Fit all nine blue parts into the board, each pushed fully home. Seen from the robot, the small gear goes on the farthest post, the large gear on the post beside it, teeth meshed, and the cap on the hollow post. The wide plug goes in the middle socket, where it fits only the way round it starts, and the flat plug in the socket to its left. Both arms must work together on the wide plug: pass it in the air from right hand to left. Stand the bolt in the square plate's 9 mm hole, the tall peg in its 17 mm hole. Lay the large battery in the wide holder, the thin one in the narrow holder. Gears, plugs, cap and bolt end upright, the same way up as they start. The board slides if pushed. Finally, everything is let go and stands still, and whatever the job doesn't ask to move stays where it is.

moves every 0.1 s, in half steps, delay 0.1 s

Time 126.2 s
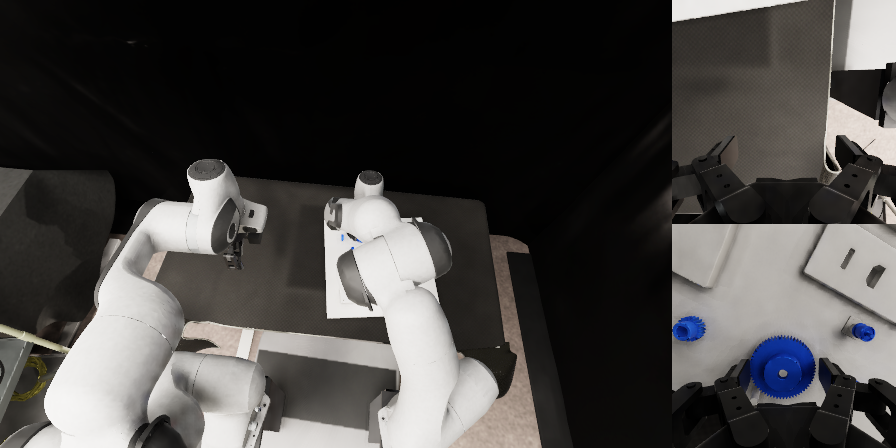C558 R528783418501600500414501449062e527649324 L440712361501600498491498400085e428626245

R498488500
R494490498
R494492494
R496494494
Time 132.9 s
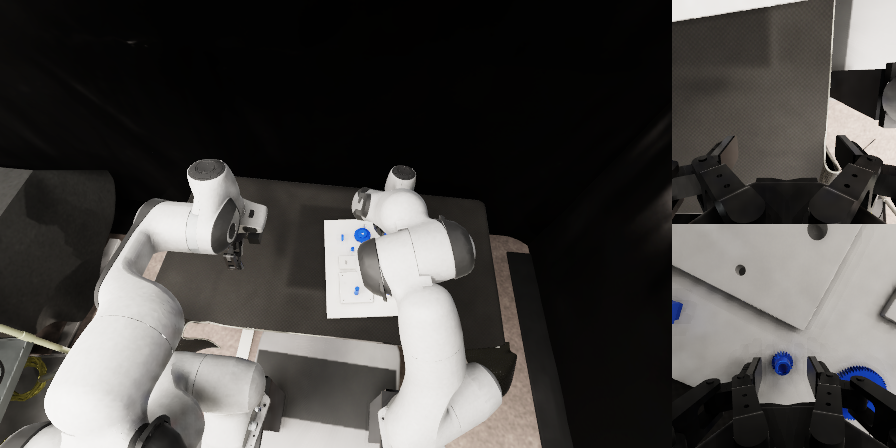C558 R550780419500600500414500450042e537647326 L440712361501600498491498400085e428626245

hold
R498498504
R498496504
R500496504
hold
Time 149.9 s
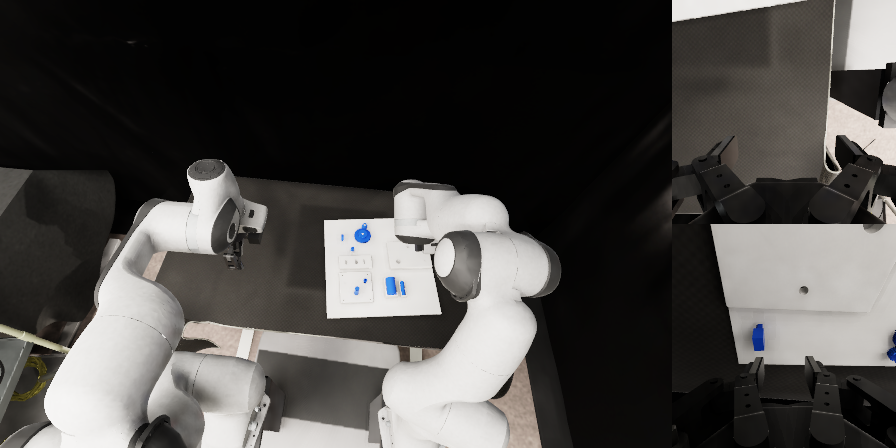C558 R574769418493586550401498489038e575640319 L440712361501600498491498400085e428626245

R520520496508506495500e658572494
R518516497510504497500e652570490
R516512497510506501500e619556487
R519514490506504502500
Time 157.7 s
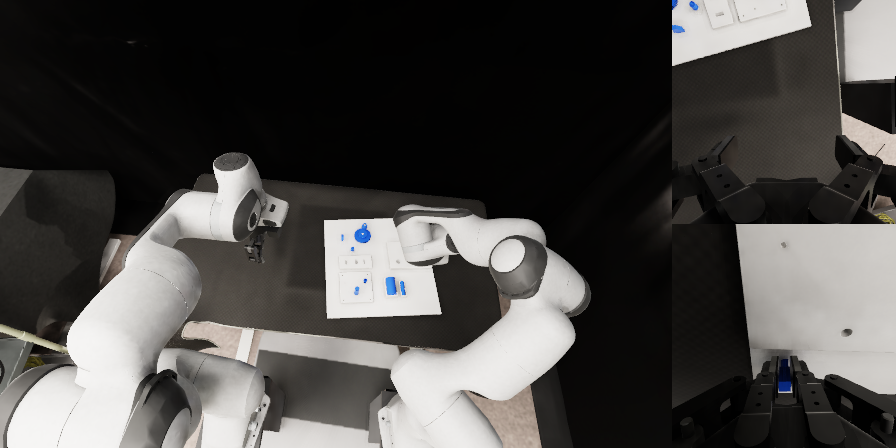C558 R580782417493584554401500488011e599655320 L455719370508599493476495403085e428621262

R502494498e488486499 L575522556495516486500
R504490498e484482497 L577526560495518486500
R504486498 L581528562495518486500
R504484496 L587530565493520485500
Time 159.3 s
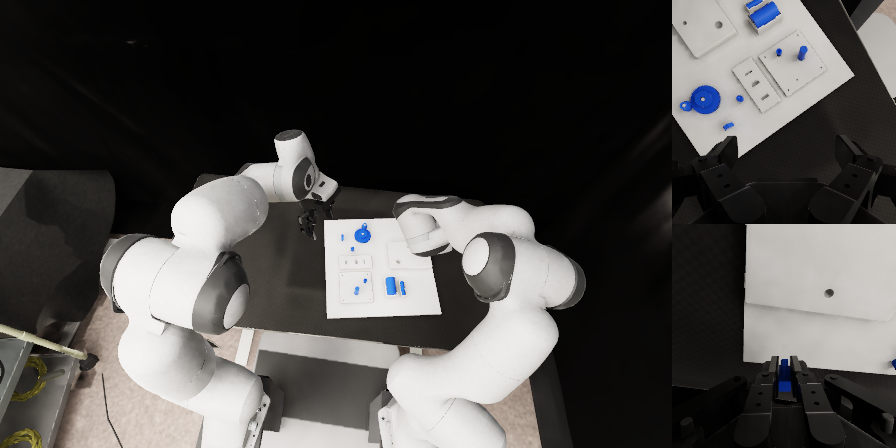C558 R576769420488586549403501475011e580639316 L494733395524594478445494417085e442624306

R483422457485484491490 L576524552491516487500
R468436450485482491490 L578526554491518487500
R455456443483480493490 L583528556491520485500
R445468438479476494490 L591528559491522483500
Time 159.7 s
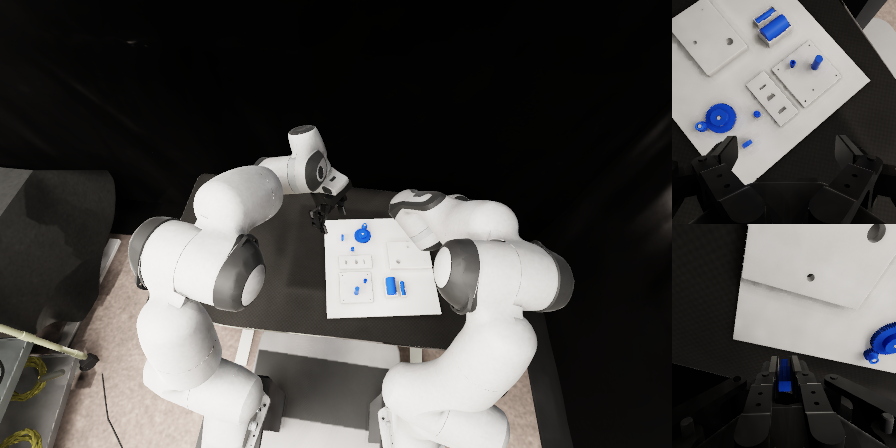C558 R570759418486589543407503464011e567632310 L503737401527592472437495422085e446629317

R460476445483482493490 L578524550493516485500
R451480444483482493490 L580526552493516485500
R443484440483480491490 L582528554493518485500
R431486435481476491490 L589528557491520483500
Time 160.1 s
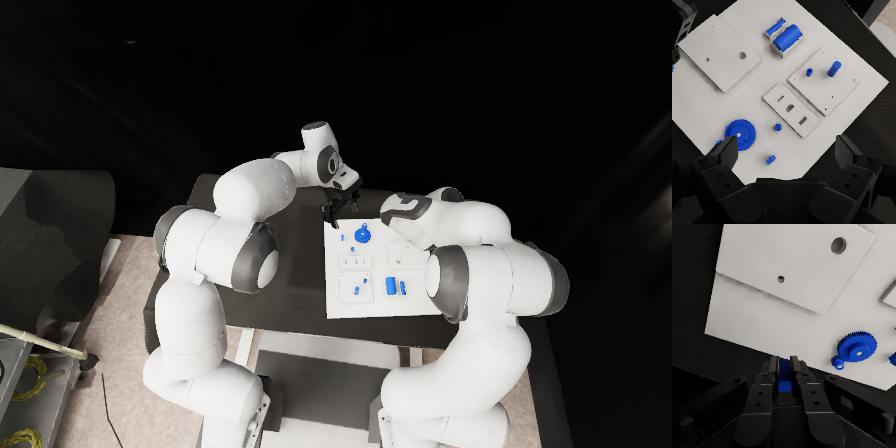C558 R560758415484592535412502453011e563629307 L513741407529590468431496428085e450636326

R449486442485484493490 L572522549493516487500
R449486442485484493490 L572532543493516487500
R455486443485482491490 L567538533493514487500
R457488443483482491490 L566538527493514487500
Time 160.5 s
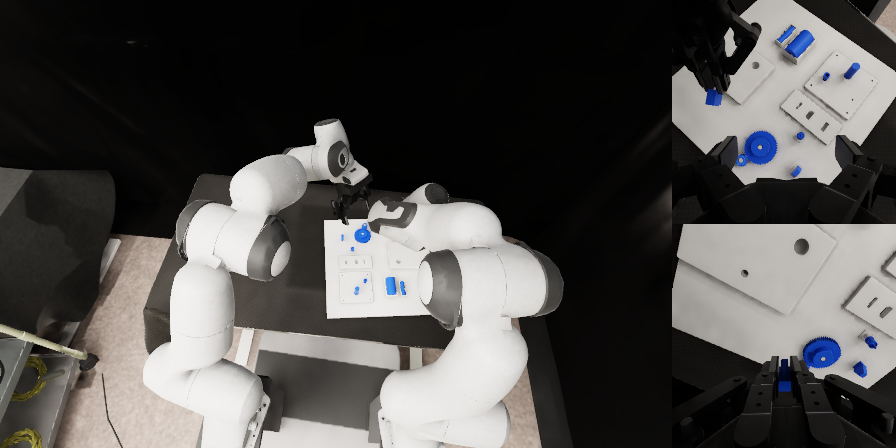C558 R548758411482595527418501443011e559628306 L521745412530588463426498433085e454643334

R474488452487488493490 L552528520495510488500
R485492457492494495490 L545528513495506490500
R493498460494498494490 L537526507497504492500
R497502460492498495490 L532524501498504494500
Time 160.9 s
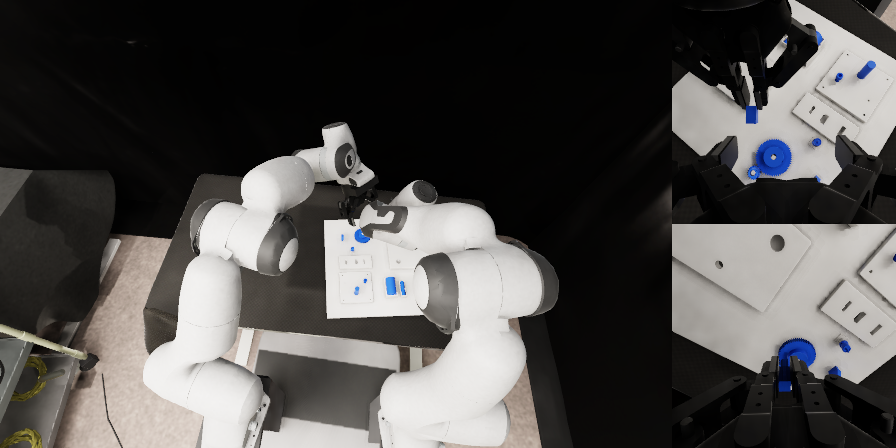C558 R542759408482596523422500437011e558628305 L527750413531586460423498436085e456649339

R497504460494498494490 L532522501500502494500
R499504464494500494490 L530520504500502494500
R503502468494502494490 L527514508502500494500
R506504471496502496490 L525514510502500494500
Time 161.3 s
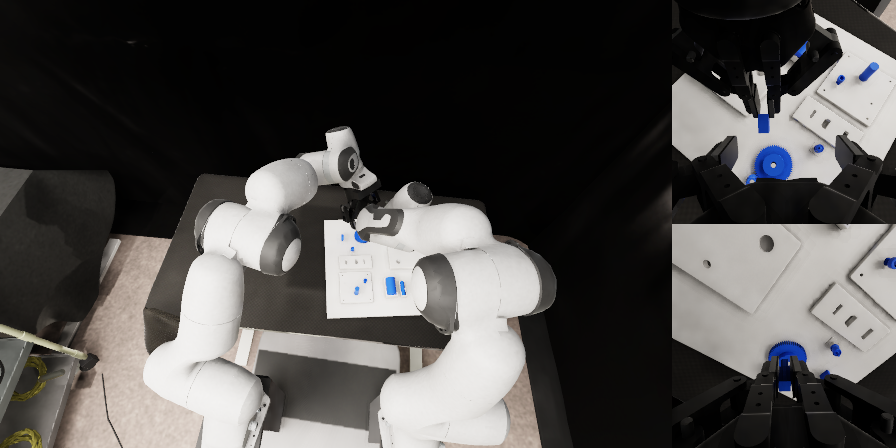C558 R539760406482596521423500436011e557628305 L528753411530586459422497437085e457650340

R508506473496502496490 L525516510502500494500
R508510475 L527520508502500494500
R506512475 L527522506502498494500
R508510477 L525518508502498494500
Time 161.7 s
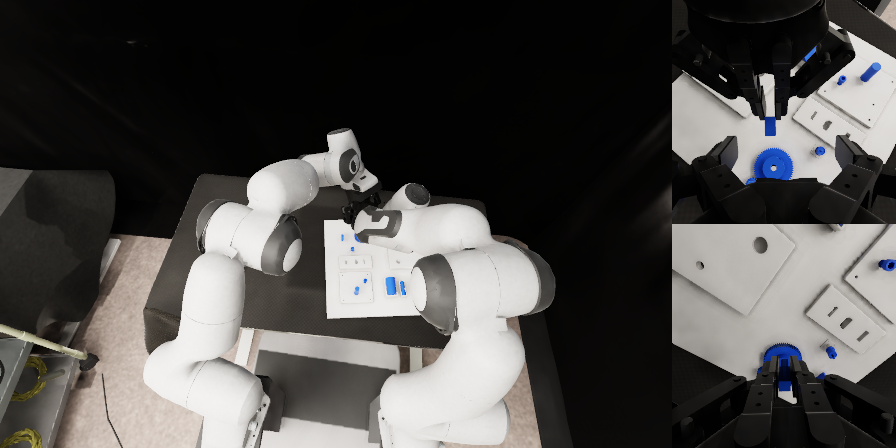C558 R538761405482596520424499436011e557628305 L529755410530586459422497437085e458651340

R509508481 L523512508502498494500
R513504483 L519508511502498494500
R513502485 L519504511504498494500
R513500485 L519504511504498494500
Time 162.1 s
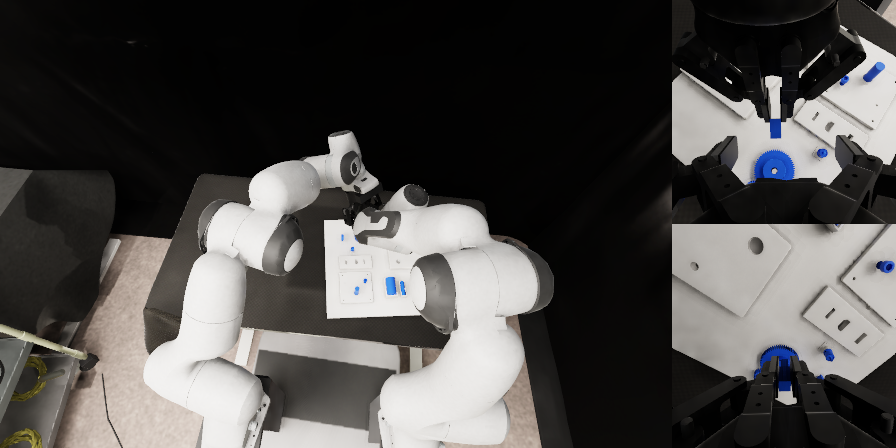C558 R537762405482596520424499435011e557628306 L530756410531586459423497437085e458652340

R513500485 L515504509
R513500485 L510504505
R511498487 L506504504
R509494491 L502502504
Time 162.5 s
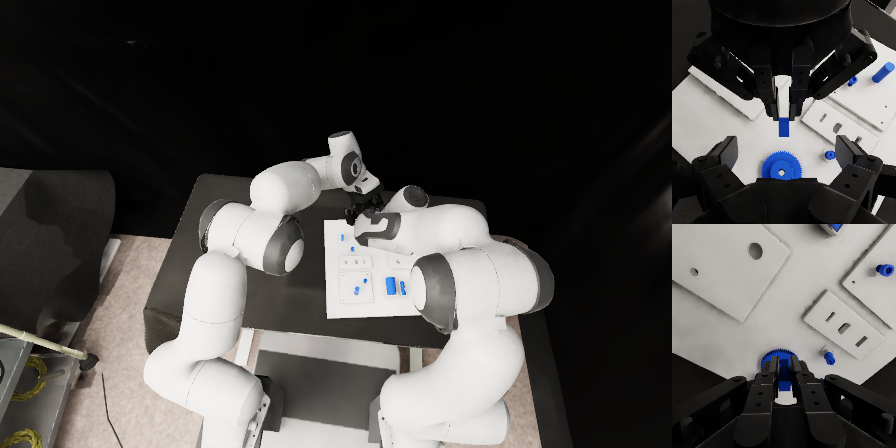C558 R539763403483597519423499437011e557628306 L532756411533586460423500436085e458652340

R504492494
R502490496
R500492496
R500494496
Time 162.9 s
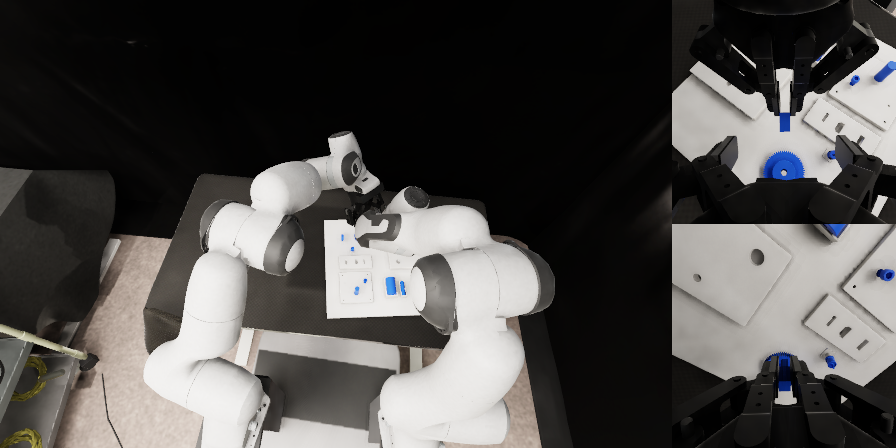C558 R539762403484597520423500437011e556628305 L532756411533586460423500436085e458652341

hold
hold
hold
hold
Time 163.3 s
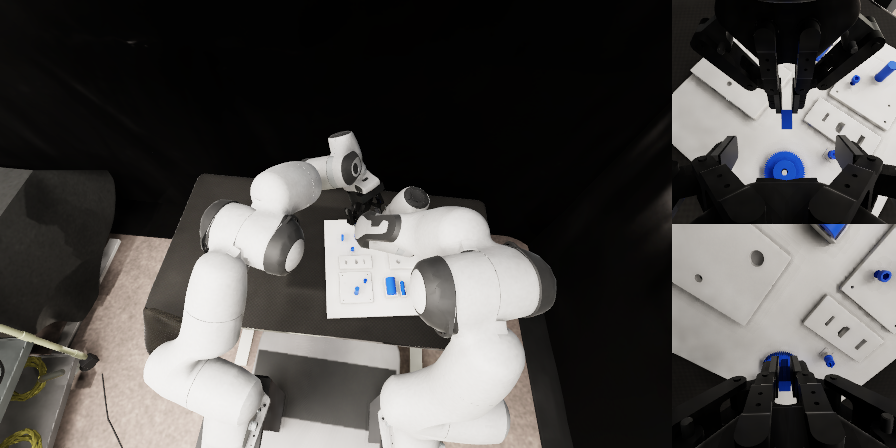C558 R539762402484597520423500437011e556627304 L532756412533586460423500436085e458652341

hold
L504510494500500502460
L507518489500500502460
L509522487502500502460
L511524487502500502468
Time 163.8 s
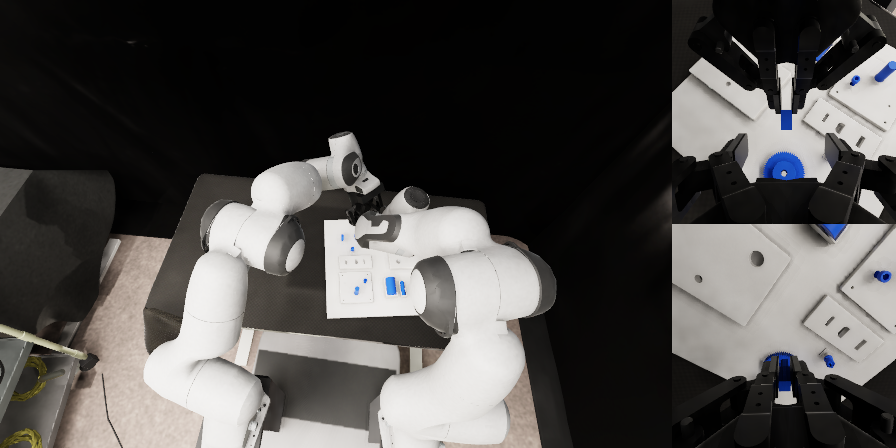C558 R539762402484597520423500437011e556627304 L533758411533586460423500437053e459653341

L509522485502500502483
L505520486502500502494
L501514488
L501514486
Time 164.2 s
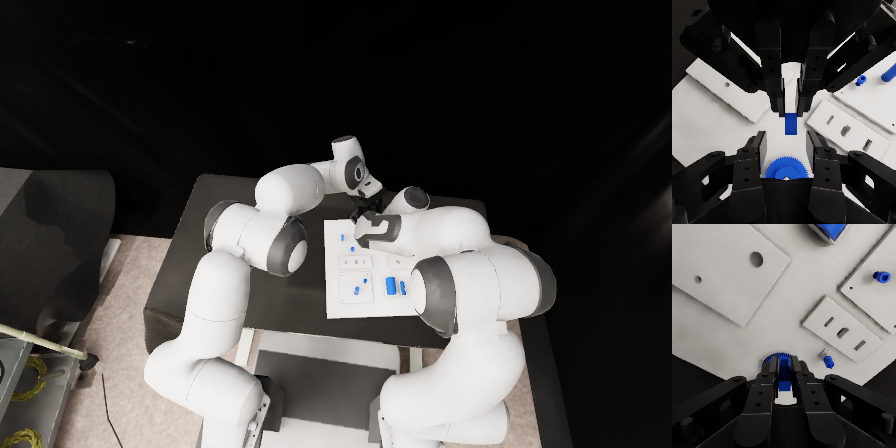C558 R539762402484597519423500437011e556627304 L534761410532586460422500437036e460654341

L501516486
L501516484
L499514486
L497508488
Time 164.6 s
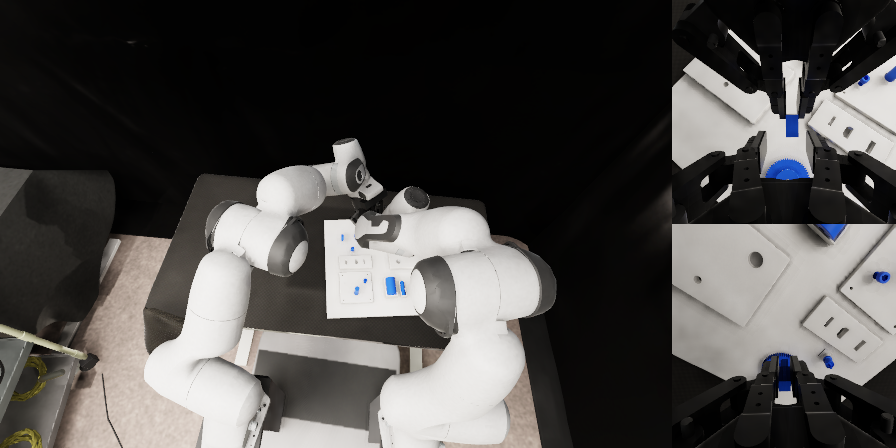C558 R539762402484597519423500437011e556627304 L535762409532586460423500437036e460655341

L497504490
L497502490
L497502490
L495502490
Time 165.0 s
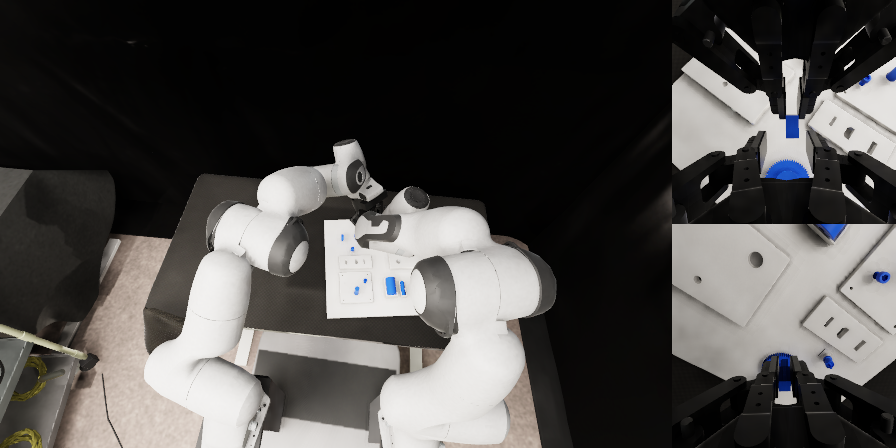C558 R539762402484597519423500437011e556627304 L535763409532586461423500437036e460655341

L495498490
L495494492
L496492494
L496490496
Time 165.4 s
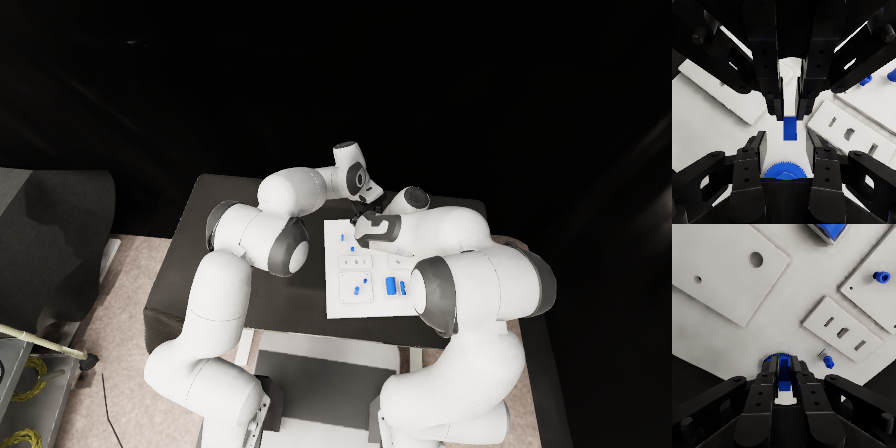C558 R539762402484597519423500437011e556627304 L535764408532586461423500436036e460654341

L496492498
hold
hold
L498504502
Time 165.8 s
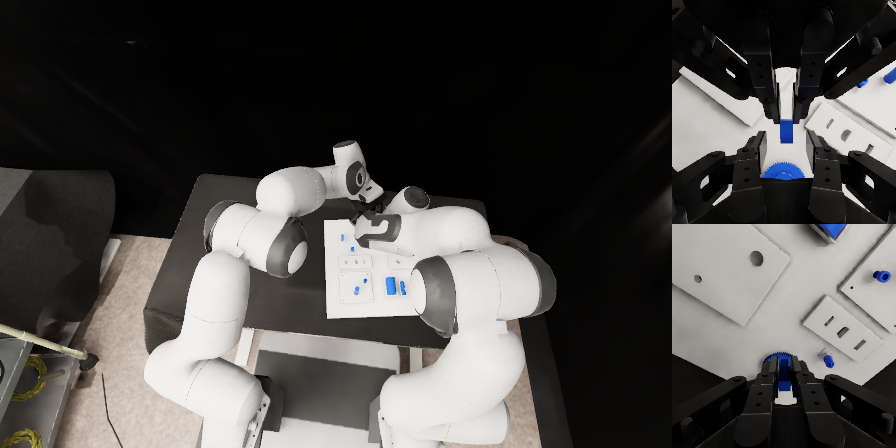C558 R539762402484597519423500437011e556627304 L535762408532586461423500437036e460653340

L498506502
L500504502
L500504504
L500502504
L500502504
L500502504
L500502504
L500502504500500500464
L500502504500500500464
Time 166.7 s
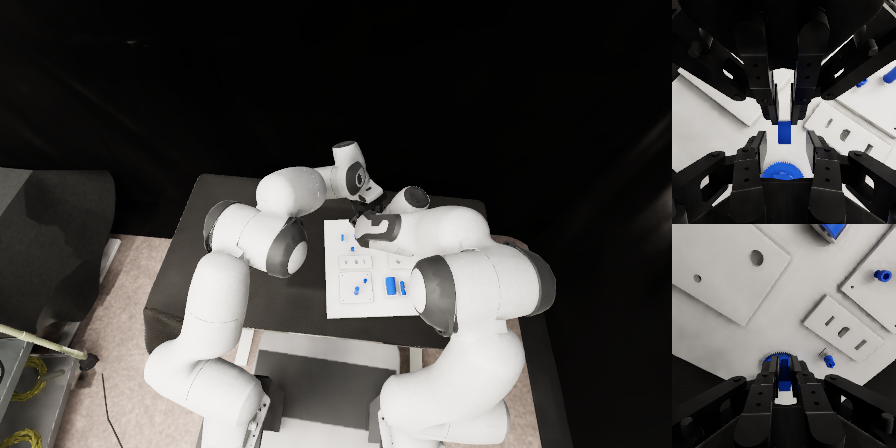C558 R539762403484597519423500437011e556627305 L534763408532586461423500436034e460653340

L502502502500500500466
L502502502500500500481
L500502500500500500490
L500502500500500500490
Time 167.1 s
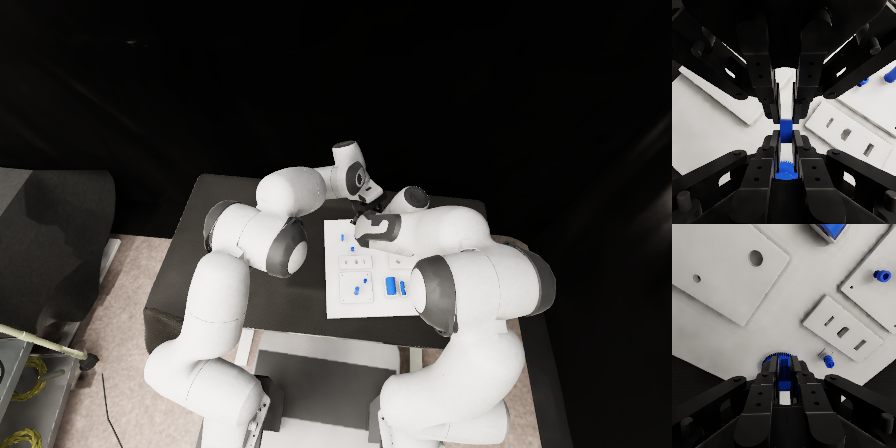C558 R539762402484597519423500437011e556627305 L534763408532587461423500436011e460653340

L500502500500500500490
hold
R500498502500500500519
R500500502500500500519
R500498502500500500519
R500500500500500500510
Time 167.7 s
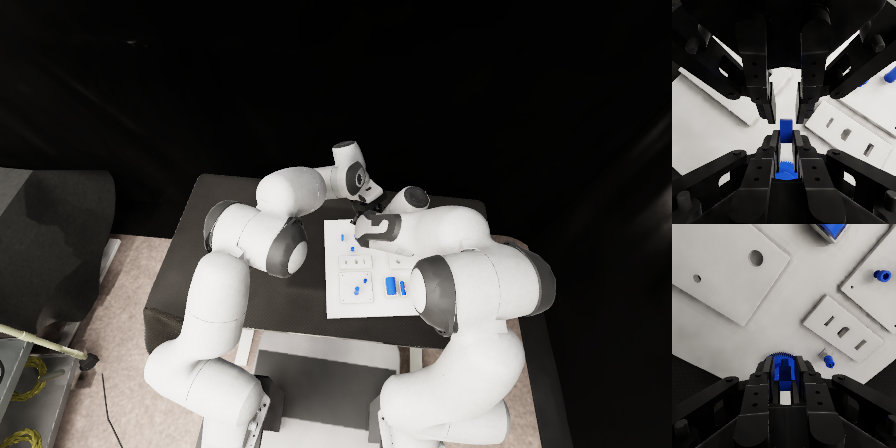C558 R539762403484597519423500437030e556627304 L534763408532586461423500436011e460653340

R504476494
R507454487
R525432480502496504540
R542414471506492506540
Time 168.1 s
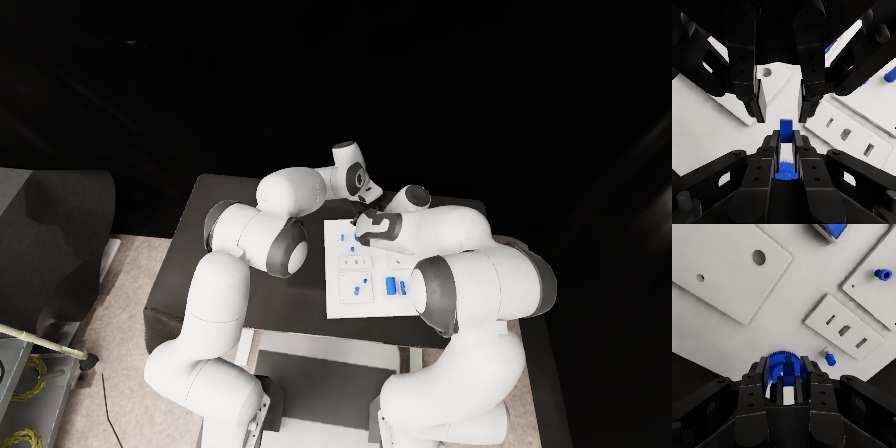C558 R540759403484597519423499437031e557626302 L534763408532586461423500436011e460653340

R540422469506490506540
R555442460511484511540 L498500496500506504490
R562464451513480515531 L493502490502512506490
R558482451513480515519 L491502489502516506490
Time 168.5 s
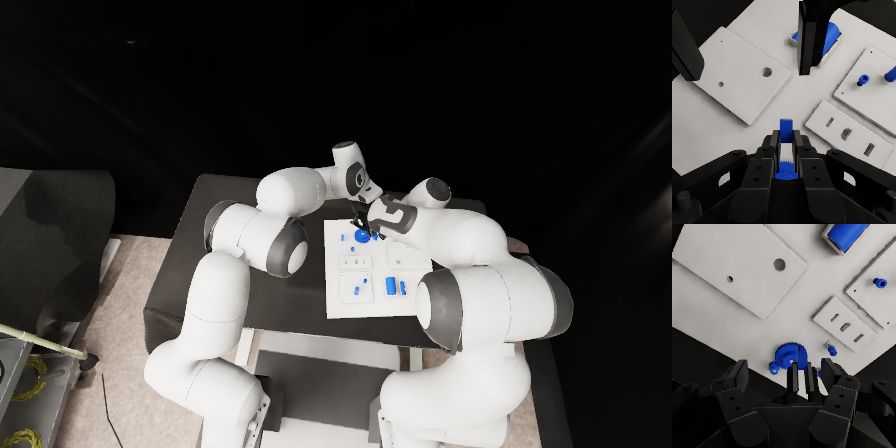C558 R549749402476594523427498431077e558623295 L534763408532587461422500437011e460653340

R568488451513478515508 L484506481503524510490
R573488454515476517500 L480508473503532514490
R561486459513480515500 L478506474501530514490
R565484461515480515500 L476506470503536516490
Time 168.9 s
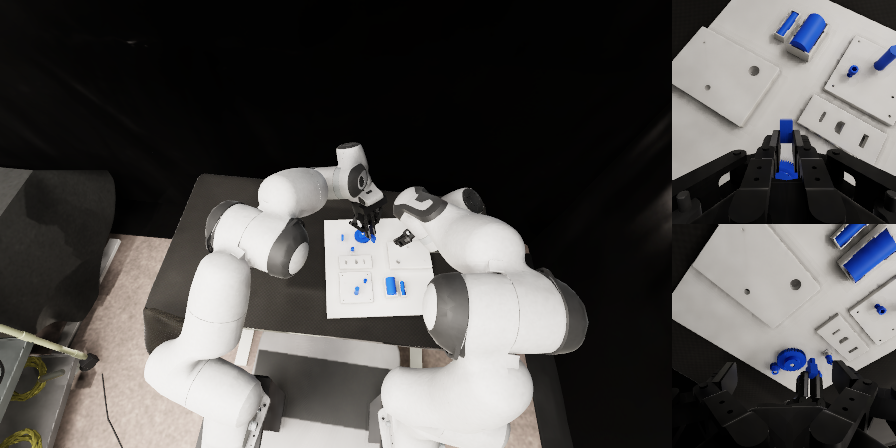C558 R561748398465590526436498423085e560622292 L532765406524589460415499447011e461653340

R563482461515480517500 L471508468503542518490
R557482465515480517500 L465508465506548520490
R554480470515482515500 L465508463506550522490
R541482481513486513500 L463508463506550522490
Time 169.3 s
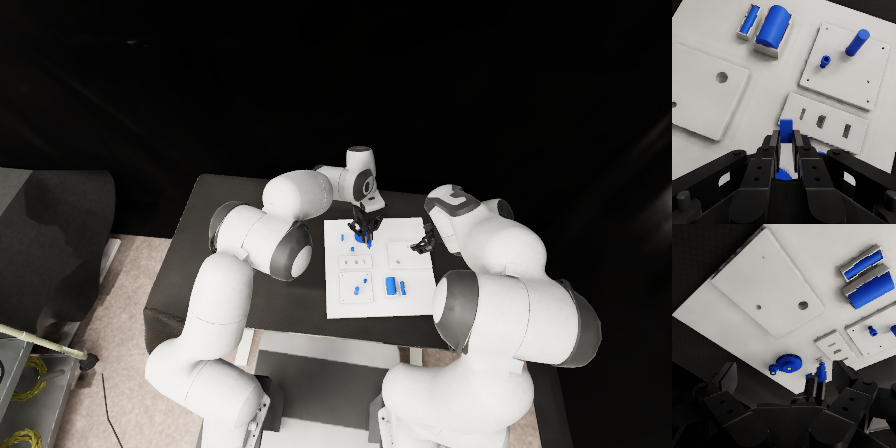C558 R572748393456585528444498417085e563622290 L529767401509591460406494466011e463653339

R527484488511488511500 L461506461506550522490
R510486493507492508500 L461506463506546522490
R498492498504496506500 L459508463506544520490
R490494501 L457512461503534518490
